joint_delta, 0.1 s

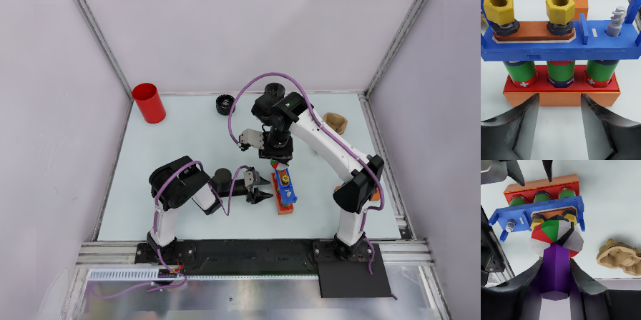R joints 42 108 117 -94 -2 -46, 254 -94 236, 4 9 -100, 100 -2 4, 26. L joints -47 115 28 80 36 4, 217 -59 76, 14 -99 -9, -99 -14 -1, 47. Camera -183 30 969, 51 1 -86, 0 -100 -2

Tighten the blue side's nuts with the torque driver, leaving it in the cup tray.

R531417396504520284487 L500500500500500500499
